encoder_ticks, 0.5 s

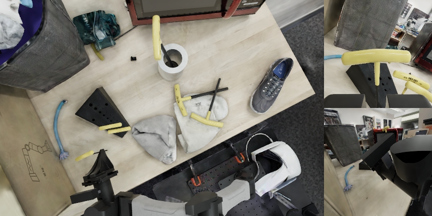R joints 66 134 105 12 75 -9, 375 427 78, 98 -17 -7, -12 -90 42, 2. Camera 388 178 896, 4 -2 -100, -46 -89 0
2795,3575,3248,2186,2896,1946,2

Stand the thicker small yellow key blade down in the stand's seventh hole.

2791,3579,3246,2211,2916,1937,0
